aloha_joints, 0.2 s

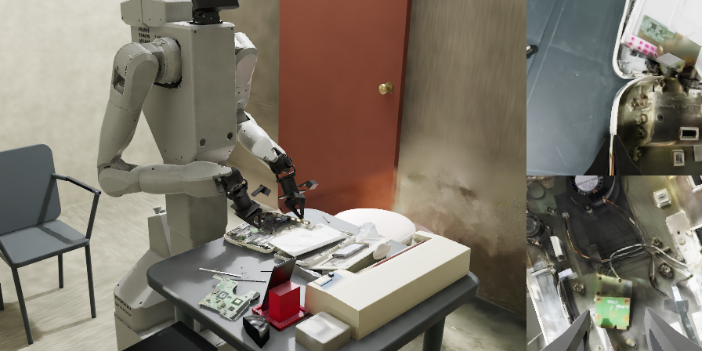R joints 18 -11 30 118 61 -38 76, 284 41 38, 6 45 -89, 99 -16 -1, 43. L joints -36 23 -8 -124 57 33 -36, 340 216 32, 61 -8 -79, 23 -94 27, 3. Camera 1668 -1191 894, -69 64 -34, 68 74 0
[-0.625, 0.395, -0.132, -2.163, 0.988, 0.584, -0.626, 0.04, 0.323, -0.187, 0.516, 2.052, 1.059, -0.671, 1.326, 0.47]

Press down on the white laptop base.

[-0.625, 0.396, -0.132, -2.163, 0.988, 0.583, -0.626, 0.00, 0.324, -0.190, 0.518, 2.038, 1.047, -0.665, 1.308, 0.48]
